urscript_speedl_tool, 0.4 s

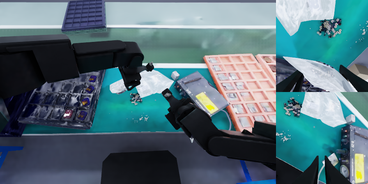R 147 464 196, -6 79 61, 77 -35 53, 11. L -46 472 321, -19 98 -6, 34 1 -94, 64. Base. Camera 603, 0 87 50, 100 -1 0

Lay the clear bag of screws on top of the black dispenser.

speedl(in_tool([0.060, -0.058, -0.038, -0.22, 0.30, 0.28]), a=5) # right
rq_move(227) # right
speedl(in_tool([0.033, 0.039, -0.020, -0.21, 0.18, -0.65]), a=5) # left
rq_move(116) # left
set_base([0.000, 0.000, 0.000])
